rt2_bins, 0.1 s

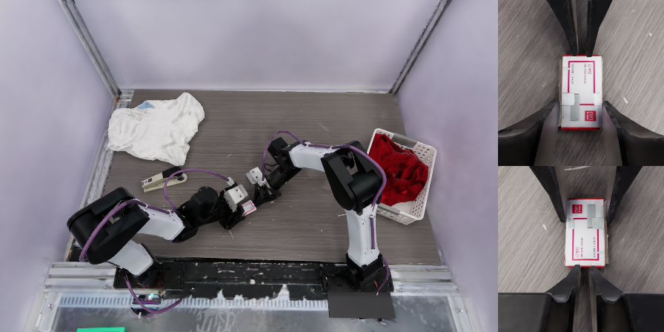R 236 -9 21, -46 73 -51, 85 52 -2, 11. L 206 43 21, 44 -74 -51, -86 -51 0, 40. Camera -166 -1 948, 50 2 -86, 1 -100 -1

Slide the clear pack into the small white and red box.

0 129 126 128 128 128 128 226 128 128 128 128 128 128 148
